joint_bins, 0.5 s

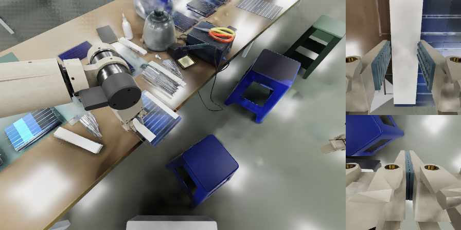R joints 82 68 82 94 -14 35 -13, 505 -465 100, 1 0 -100, 5 -100 0, 0. L joints -52 105 29 -52 -121 73 -108, 613 132 25, 0 0 -100, 76 -66 0, 29. Base. Head 0 62. Camera 382 0 542, 47 0 -88, 0 -100 0

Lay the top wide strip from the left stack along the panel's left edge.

128 128 128 128 128 128 128 0 129 127 129 126 129 126 127 81 128 128 128 128 128
